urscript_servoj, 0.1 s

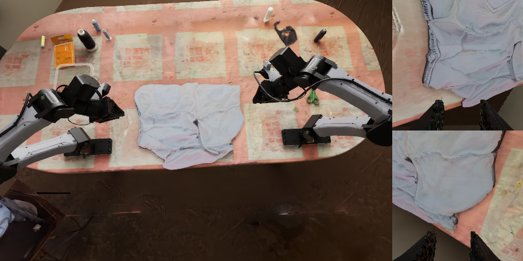R joints 48 66 58 -62 -25 43, 112 -234 179, -9 51 -85, 13 -84 -52, 30. L joints -51 46 49 -64 17 -63, 84 283 181, 6 -53 -85, 10 -84 53, 30. Camera -209 4 1010, 25 0 -97, -5 -100 -1
servoj([0.8294, 1.1605, 1.0206, -1.0737, -0.4285, 0.7433]) # right
rq_move(174) # right
servoj([-0.8973, 0.8105, 0.8629, -1.1241, 0.2898, -1.0964]) # left
rq_move(175) # left

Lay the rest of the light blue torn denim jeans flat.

halt
